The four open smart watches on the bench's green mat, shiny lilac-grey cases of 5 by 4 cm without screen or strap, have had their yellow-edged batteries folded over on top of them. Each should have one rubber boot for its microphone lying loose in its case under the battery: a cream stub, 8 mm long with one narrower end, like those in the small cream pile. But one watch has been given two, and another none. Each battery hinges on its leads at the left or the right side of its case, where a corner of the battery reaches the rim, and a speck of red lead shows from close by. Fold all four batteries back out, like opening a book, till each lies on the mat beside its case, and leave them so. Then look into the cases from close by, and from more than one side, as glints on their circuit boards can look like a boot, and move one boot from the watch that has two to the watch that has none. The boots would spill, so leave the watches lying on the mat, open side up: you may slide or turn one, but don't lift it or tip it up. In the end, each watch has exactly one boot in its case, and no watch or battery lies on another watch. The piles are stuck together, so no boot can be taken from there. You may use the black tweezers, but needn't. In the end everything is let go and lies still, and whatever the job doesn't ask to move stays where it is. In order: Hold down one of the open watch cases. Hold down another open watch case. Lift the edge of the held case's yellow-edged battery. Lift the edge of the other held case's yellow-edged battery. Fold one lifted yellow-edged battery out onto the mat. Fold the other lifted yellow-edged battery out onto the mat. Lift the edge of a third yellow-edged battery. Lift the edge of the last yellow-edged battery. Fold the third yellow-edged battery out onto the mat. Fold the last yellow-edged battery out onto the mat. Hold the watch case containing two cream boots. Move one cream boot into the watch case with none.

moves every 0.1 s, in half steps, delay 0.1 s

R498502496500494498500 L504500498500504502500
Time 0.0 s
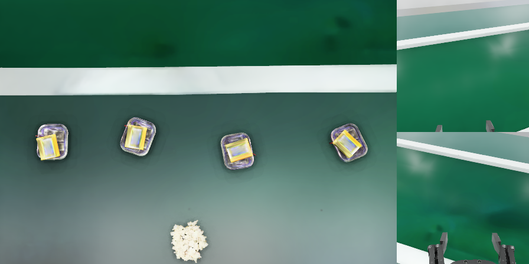C576 R582680335479555581596497527071e576676212 L418687332520560577597498476071e422674206

R496502494500490494500 L508502495500510504500
R491510485497480486500 L517504491503522510500
R482514477497468480500 L525506488503530516500
R480520467496454472500 L537510481501540522500
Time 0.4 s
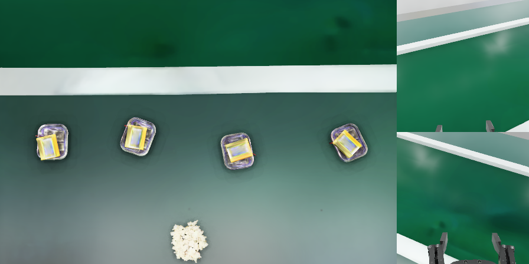C576 R579680333471557577590490541071e583673210 L422687331527560576593505463071e416671205

R475522462494446466500 L545510477504550526500
R473528454493436460500 L552512470506564532500
R469530450493426456500 L560516466505572538500
R468532448491424453500e614402520 L564516466507578542500
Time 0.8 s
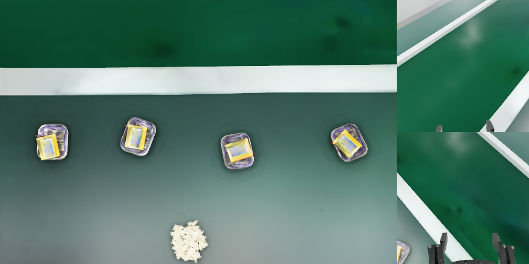C576 R570686322455571553549470582071e603660211 L436689325547565559557528423071e401662207

R469530452493424452500e607392535 L568514467509584543500
R475532450495422450500 L568514467509584543500
R473530452495422452500 L568512467509584543500e440430584
R469528456495424454500e533436572 L568512469509584543500e456436595
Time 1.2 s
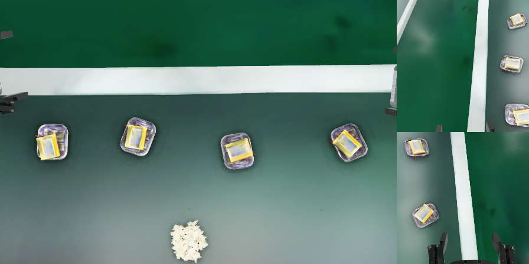C576 R564692312458587528493467594071e616646219 L450691318554576536500542409071e391653217

R467526460495424456500e528432580 L564512470509584545500
R475526464497424456500 L568510473511584541500
R476524470499428458500 L574506475511586539500
R480524477499438462500 L575510477511584539500e505418628
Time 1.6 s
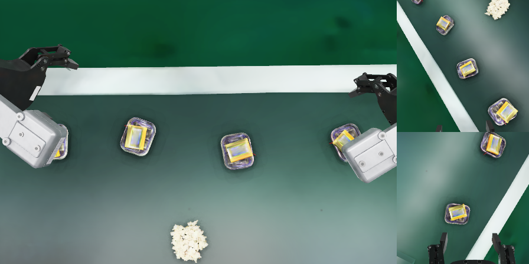C576 R558700303478597505438481576071e619634234 L464695310543590510436537433071e390644238

R485520485500444466500e490436583 L563514478513584543500
R490516495500456474500 L555516480511578539500
R492512501501464480500 L553514482510570535500e554420611
R496510502501476488500 L541516487508558532500
